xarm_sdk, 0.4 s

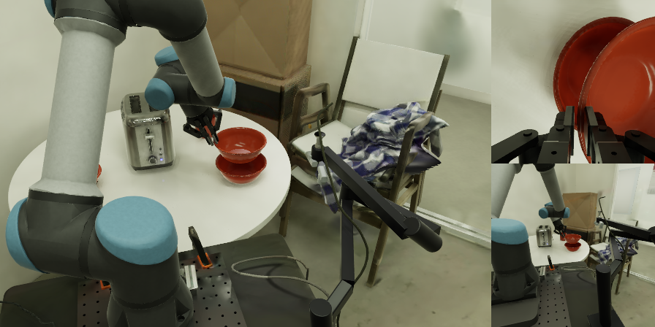R 595 -257 152, -6 -37 -93, -16 -91 38, 8. Camera -537 -5 834, 79 -25 -55, -30 -95 1
arm.set_servo_cartesian([595.2, -256.6, 152.5, 157.7, 0.0, -9.7])
arm.set_gripper_position(82)

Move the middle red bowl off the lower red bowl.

arm.set_servo_cartesian([554.5, -178.6, 155.7, 157.7, 0.0, -9.7])
arm.set_gripper_position(0)
